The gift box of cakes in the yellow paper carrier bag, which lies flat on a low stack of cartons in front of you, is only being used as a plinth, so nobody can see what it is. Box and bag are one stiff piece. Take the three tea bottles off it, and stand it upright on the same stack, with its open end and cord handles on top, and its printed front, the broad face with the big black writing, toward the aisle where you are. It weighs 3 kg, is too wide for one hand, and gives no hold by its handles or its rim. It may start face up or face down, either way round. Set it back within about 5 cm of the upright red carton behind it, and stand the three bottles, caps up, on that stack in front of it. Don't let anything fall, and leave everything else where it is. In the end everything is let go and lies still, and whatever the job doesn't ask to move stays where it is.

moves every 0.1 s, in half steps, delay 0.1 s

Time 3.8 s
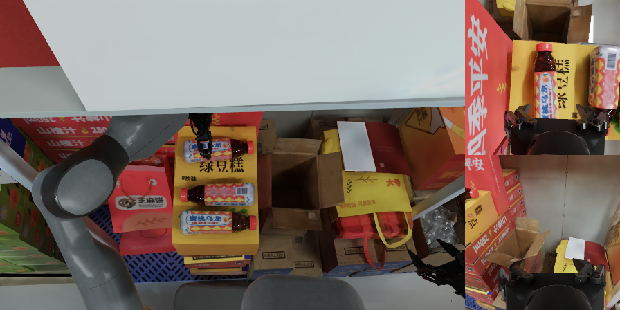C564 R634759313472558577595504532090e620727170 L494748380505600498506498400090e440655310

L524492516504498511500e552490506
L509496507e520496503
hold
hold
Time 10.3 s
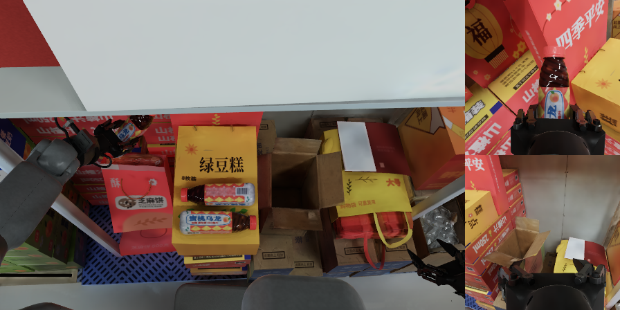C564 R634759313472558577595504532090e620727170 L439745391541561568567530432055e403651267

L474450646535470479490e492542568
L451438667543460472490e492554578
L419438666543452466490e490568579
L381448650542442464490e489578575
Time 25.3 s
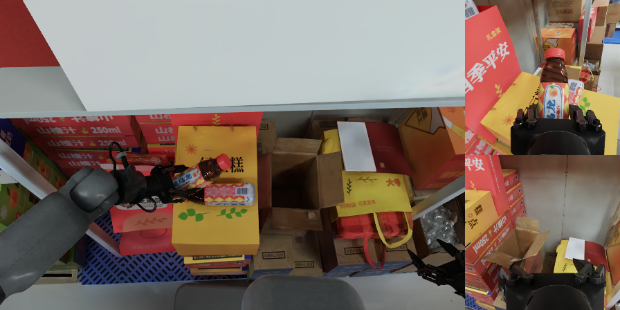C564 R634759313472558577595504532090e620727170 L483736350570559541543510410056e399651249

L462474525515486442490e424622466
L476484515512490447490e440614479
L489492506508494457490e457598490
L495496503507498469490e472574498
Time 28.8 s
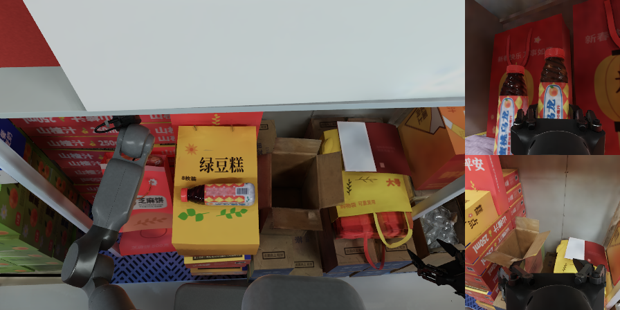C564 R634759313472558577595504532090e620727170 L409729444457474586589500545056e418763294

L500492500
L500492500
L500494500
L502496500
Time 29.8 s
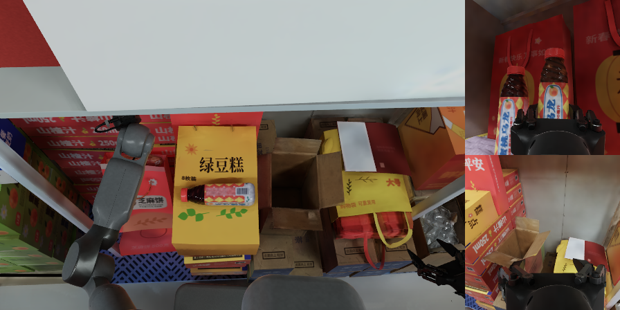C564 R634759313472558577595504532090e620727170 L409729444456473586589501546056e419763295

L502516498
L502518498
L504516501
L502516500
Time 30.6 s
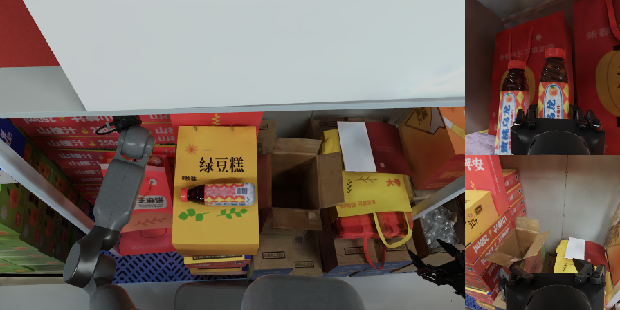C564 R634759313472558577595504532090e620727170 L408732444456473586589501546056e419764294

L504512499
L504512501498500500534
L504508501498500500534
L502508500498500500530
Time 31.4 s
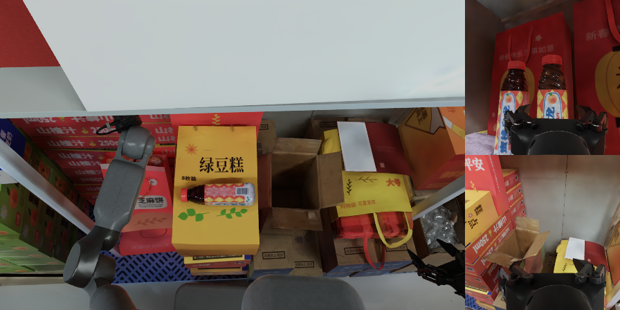C564 R634759313472558577595504532090e620727170 L409732444456473586589500546089e419764294

L500510500
L500506500
L500504500
hold
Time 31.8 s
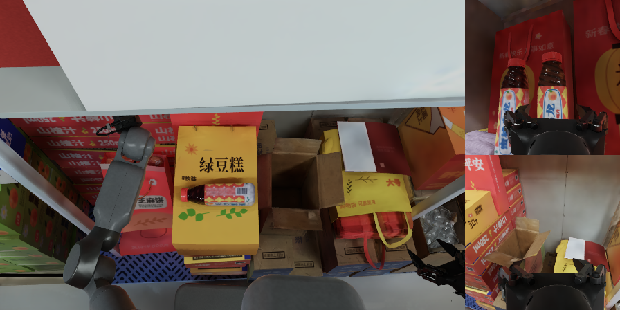C564 R634759313472558577595504532090e620727170 L409733444456474586589501545089e419764293

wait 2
L511508483e498508488
L531520442e486524457
L548526408e478534432
L547518416e481526438
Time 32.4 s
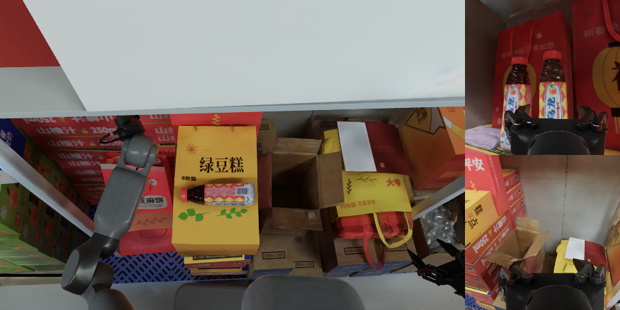C564 R634759313472558577595504532090e620727170 L412737437456474586589501546089e418766289

L527502457e490512470
L506492489
L496492497
L498494500
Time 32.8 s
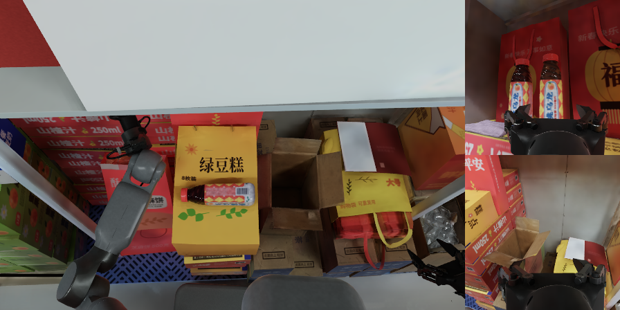C564 R634759313472558577595504532090e620727170 L417738429457474586589501545089e415769282

L498494500
L498494500
L498494500
L500496500
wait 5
L499496496499500504500e495498495
L490484484502500514500e480492483
L482470471502502531500e457484465
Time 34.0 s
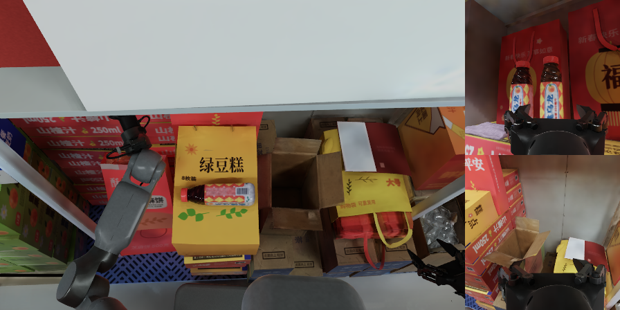C564 R634759313472558577595504532090e620727170 L416735428457471586589504545089e413768280

L482462457499504546500e439472448
L490452446497504560500e425460436
L507450438495506572500e416444427
L532456432494510580500e413426420
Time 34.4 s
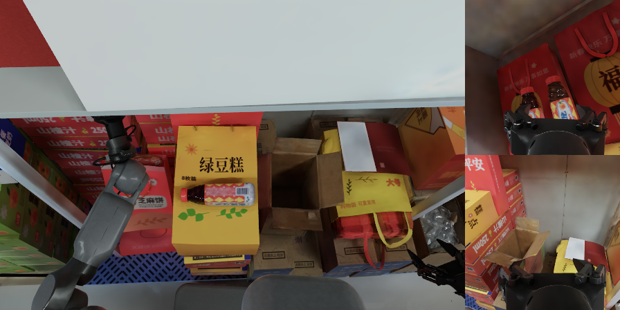C564 R634759313472558577595504532090e620727170 L414726419472459587583535543089e402762272

L559468428491514586500e415408419
L584488428488518591500e420390423
L602508426486520595500e431374431
L611534423484520595500e444364443
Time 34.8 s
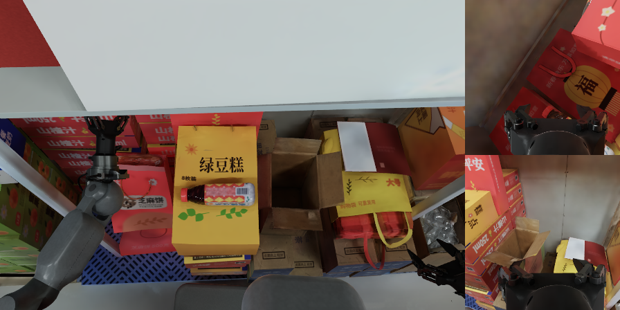C564 R634759313472558577595504532090e620727170 L429720403514460590541585532089e385739256

L617556420484522593500e458360455
L615574418483524588500e472360470
L603584416484526581500e486364484
L591584419487526571500e497376495
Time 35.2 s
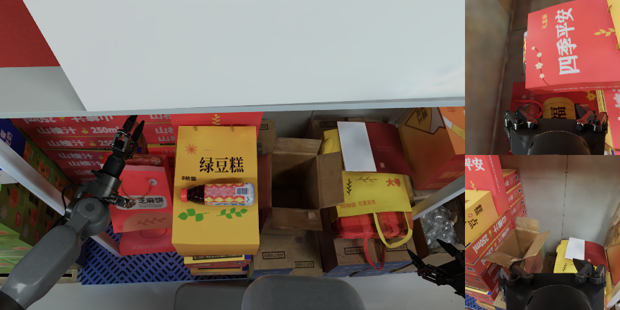C564 R634759313472558577595504532090e620727170 L452732387546489588485597520089e378712249

L570580425489522561500e504392503
L560572434490520551500e509410509
L542556448492514537500e509434509
L523536469495508521500e507462507
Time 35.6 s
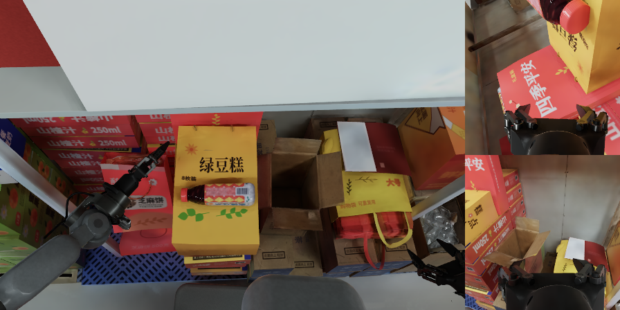C564 R634759313472558577595504532090e620727170 L462744376557511581455587520089e378695249

L508516487497504508500e504484503
L501508496
L498506498
L498506500
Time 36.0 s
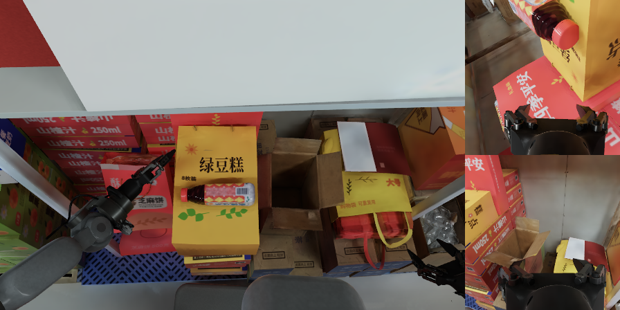C564 R634759313472558577595504532090e620727170 L465746373559515580451585520089e379690249

L498506500
L498506500
L498504500
L498504500
hold
L502496500501504504500e502492502
L512476498510514516500e507468505
L529452492520530531500e516438513
L551444483523548546500e529412523
L567450472523560560500e543392535
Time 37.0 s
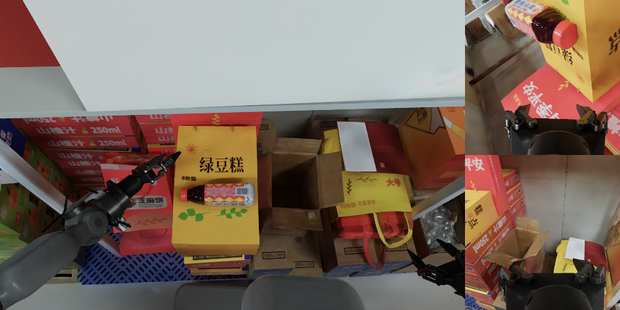C564 R634759313472558577595504532090e620727170 L470742371568520570442574535089e382682252

L575468459522570572500e560380545
L577494445514578579500e578378558
L568518439507580586500e595382571
L555530442503578591500e610392577
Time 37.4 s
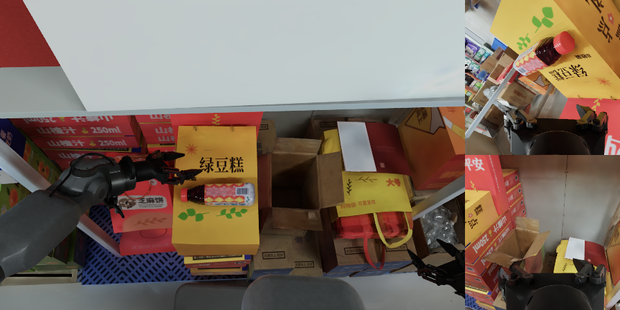C564 R634759313472558577595504532090e620727170 L486740358574560529445531578089e398656263

L544534450501574591500e621408583
L538528461499566585500e627428582
L536520473501556577500e626446575
L539512484502546565500e616464566
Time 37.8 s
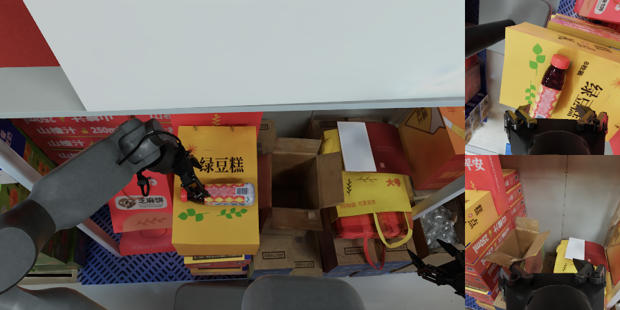C564 R634759313472558577595504532090e620727170 L492747349536593503473507596089e419641277

L540506490503536551500e599480555
L537502493503526535500e577490542
L527500498501516520500e547496523
L512500500501506508500e519500511
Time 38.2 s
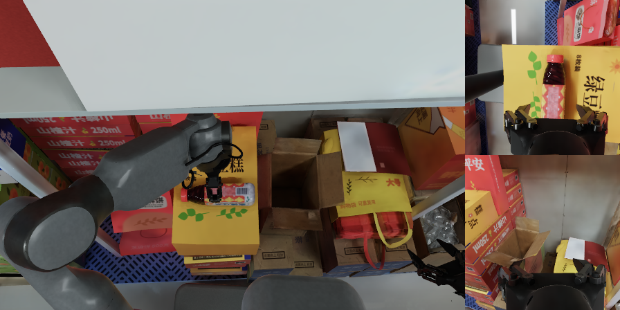C564 R634759313472558577595504532090e620727170 L499748347503600500495500600089e437637287

L504498501
hold
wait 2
L502522500e494510511
L502576500500504498500e490530539
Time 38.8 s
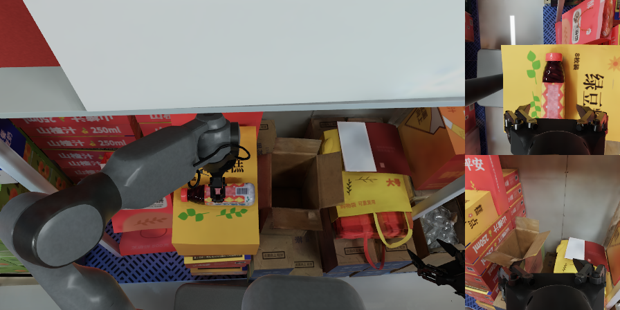C564 R634759313472558577595504532090e620727170 L500749348501600501496499600089e439637289

L501620492499508496500e487548561
L501606482494506497500e488544553
L498552486e494524525
L500512498
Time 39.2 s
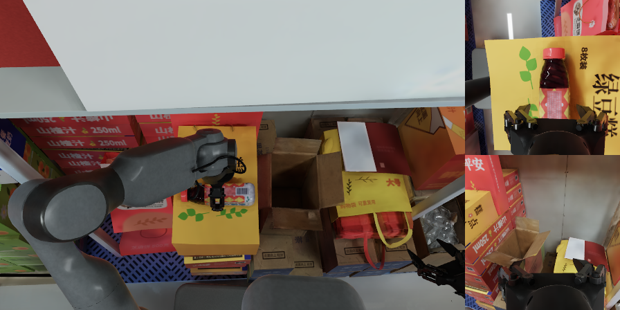C564 R634759313472558577595504532090e620727170 L500767347503600500500500600089e437644297

hold
hold
hold
L502500500500500498460
L502500500500500498460
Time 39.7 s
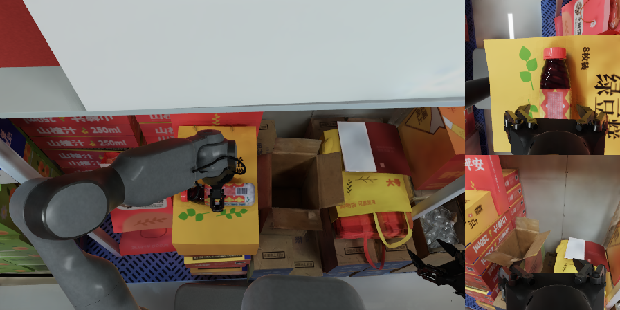C564 R634759313472558577595504532090e620727170 L500767347503600500500500600084e437645298

L500500500500500500460
L500500498500500500460
L501500496500500500460
L501500496500500500460
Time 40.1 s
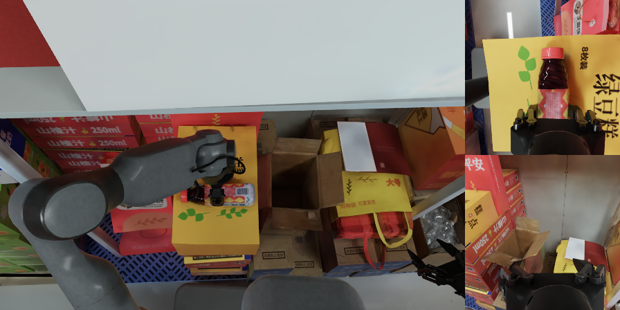C564 R634759313472558577595504532090e620727170 L500767347504600501500500600055e437645298

L501500496500500500460
L500490498
L500480498
L499470504e528468474
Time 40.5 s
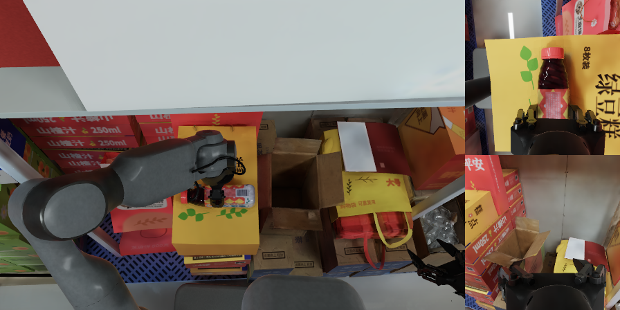C564 R634759313472558577595504532090e620727170 L500766345503600499500501600055e438643297

L501464510e533462467
L498462514
L498470514
L500482512
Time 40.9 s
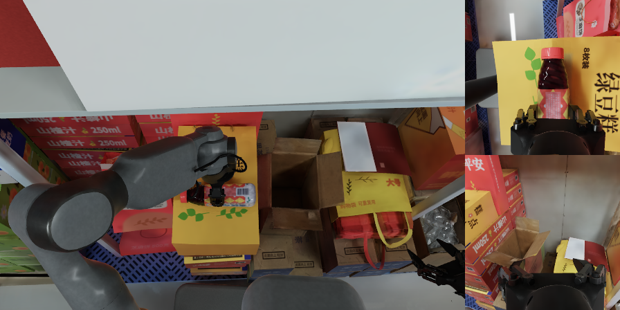C564 R634759313472558577595504532090e620727170 L500762345503600499500501600055e441639293

L501490510e509492491
L501492510e509492493
L498492512
L498492512
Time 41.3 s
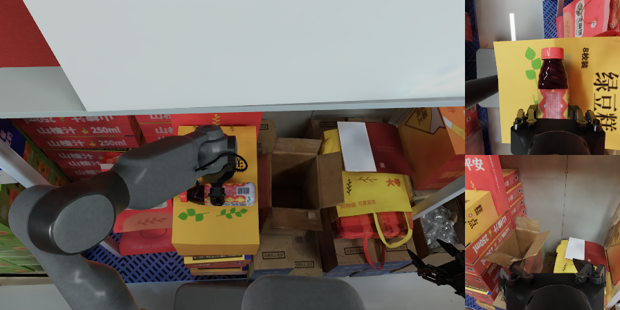C564 R634759313472558577595504532090e620727170 L500761345503600499500501600055e442638292

L500492512
L501494508
L499496504
hold
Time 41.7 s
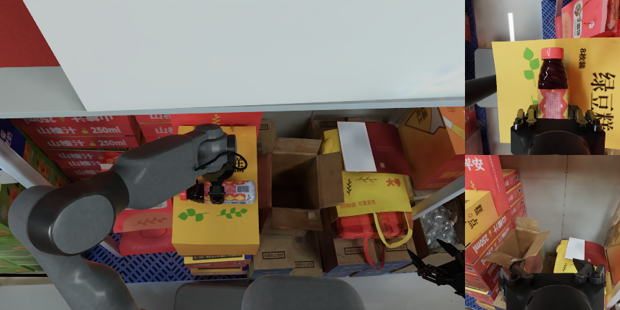C564 R634759313472558577595504532090e620727170 L500760346504600500500500600055e442638292

hold
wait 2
L500498500498500498490e498500500
L498492500497494493490e485502494
L496484497496486485490e466502485
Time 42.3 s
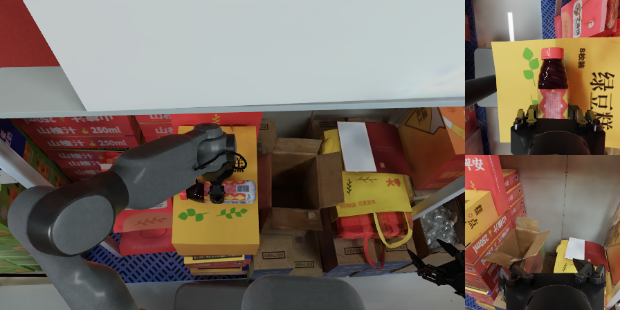C564 R634759313472558577595504532090e620727170 L500759347505600500499500600055e441638291

L495474495493478477490e447504476
L497466491491474468490e432508468
L499456492490468460490e419516460
L503444494487464454490e408524450
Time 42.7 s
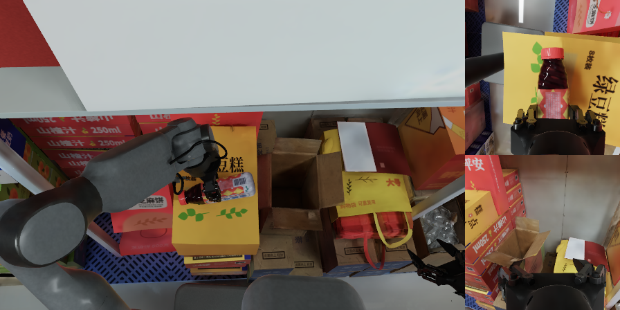C564 R634759313472558577595504532090e620727170 L500753346524597497483507598055e430640286

L505432497486462445490e401534445
L508418501485460437490e394546436
L505404507484458431490e391560431
L502390512483458423490e394576427
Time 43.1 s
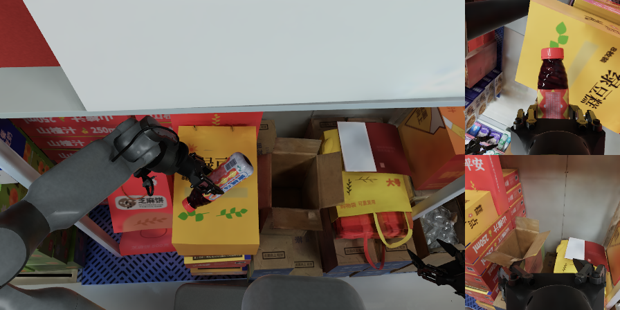C564 R634759313472558577595504532090e620727170 L501735347566575501462532587055e407650273

L495376518484460417490e398590426
L483366522483462412490e406606427
L466360525481464408490e415622431
L448360527480466404490e427636436
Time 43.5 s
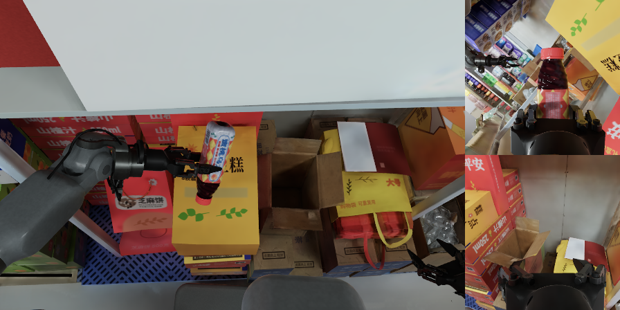C564 R634759313472558577595504532090e620727170 L498712351594532516467561572055e390667260

L431368528478470404490e442646445
L415380528478476402490e458654455
L403396528476480401490e474658468
L399420527474486403490e489660478
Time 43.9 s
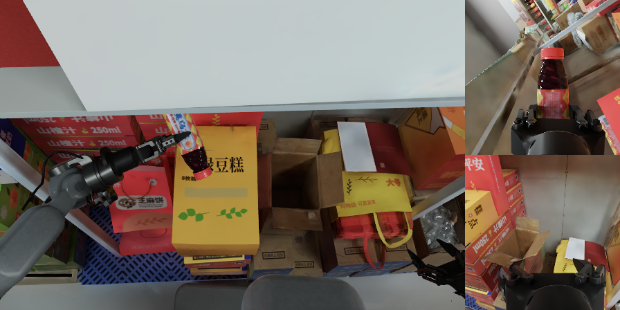C564 R634759313472558577595504532090e620727170 L481687359588470537505583555055e379697250

L405440526476494403490e507642497
L409466529475498409490e520652503
L404488534471500407490e534660503
L430508532474506417490e542636514
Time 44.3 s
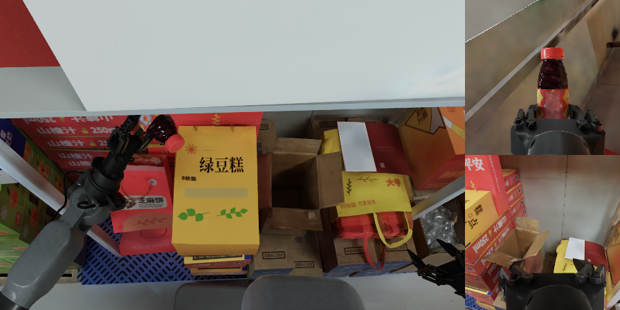C564 R634759313472558577595504532090e620727170 L458678368545429554562568539055e381731249

L464516527477514426490e549618525
L482520528478518432490e552604528
L498522524481518440490e552588530
L511520520485518451490e550574530
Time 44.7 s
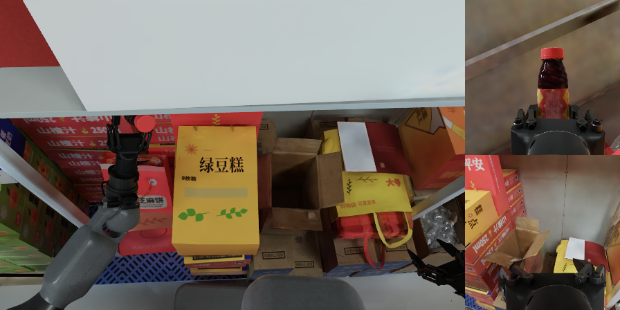C564 R634759313472558577595504532090e620727170 L452683374517424563589540524055e390752253

L518516515488518460490e546560527
L521512511491516468490e539546522
L521504505493512477490e530532519
L514498500498508486490e516518513
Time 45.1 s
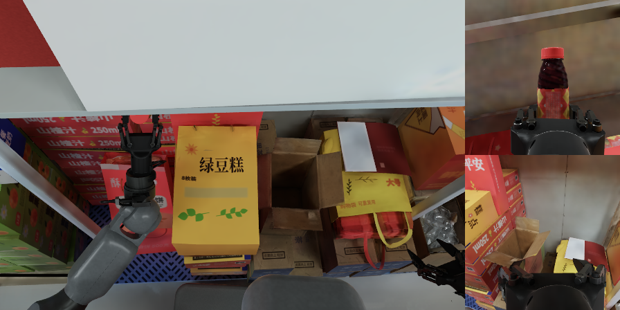C564 R634759313472558577595504532090e620727170 L455689379503429571598514510055e398763257

L509492495501504494490e507506507
L503492494
L501492492
L501490492
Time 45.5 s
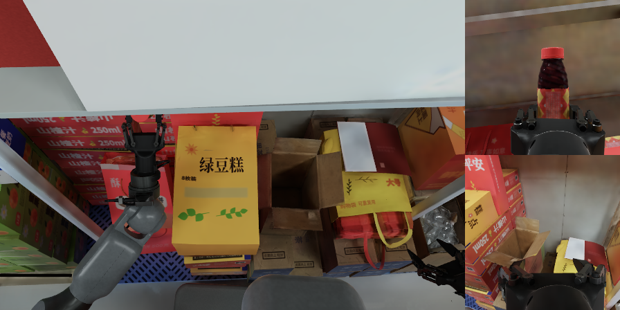C564 R634759313472558577595504532090e620727170 L456689379503429571599512508055e400765259

L501492492
L501492494
L501494494
L501494496
L500496498
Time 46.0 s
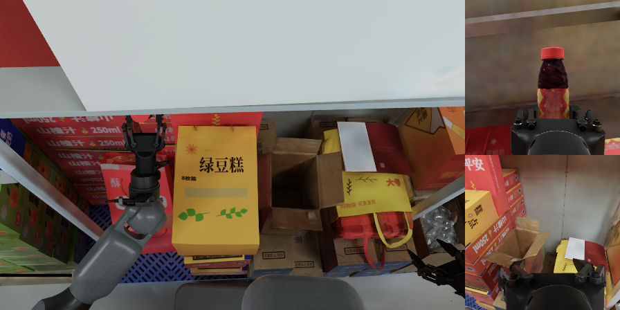C564 R634759313472558577595504532090e620727170 L456688379503429570599512508055e400765259

hold
hold
L489506519496496499490e505504507
L461526571484488500490e518512527
L427558639468478495490e534520556
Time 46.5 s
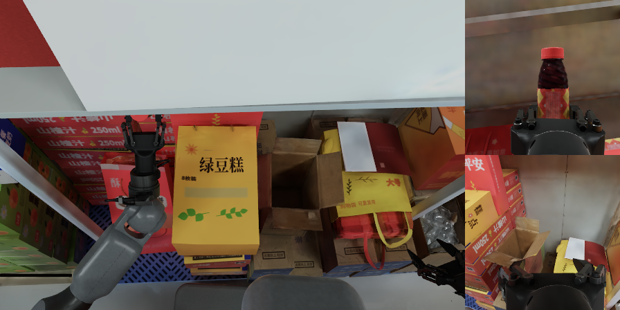C564 R634759313472558577595504532090e620727170 L455689382501431572599512510055e401765261

L400586685453474491490e549520580
L397608705442478485490e558514598
L407620701438484479490e565504607
L435620678441492475490e567492609
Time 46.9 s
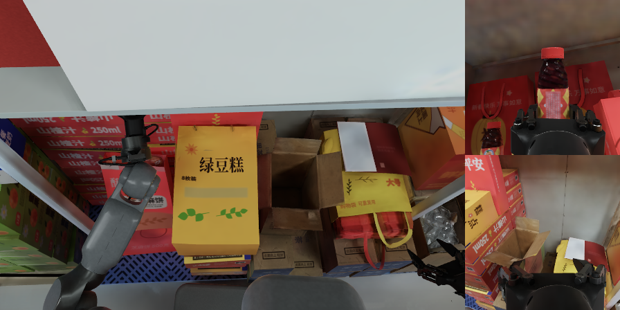C564 R634759313472558577595504532090e620727170 L435711422483467593597509521055e412768278

L470610645445500476490e562484598
L497586605457506477490e549480578
L507548562474506484490e531484549
L502518527491502495490e513492522
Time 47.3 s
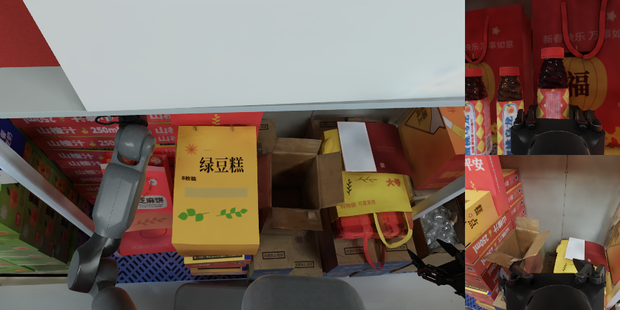C564 R634759313472558577595504532090e620727170 L432728443482497598598502518055e421766293

L503502509
L504500503
L506498501
L506498501
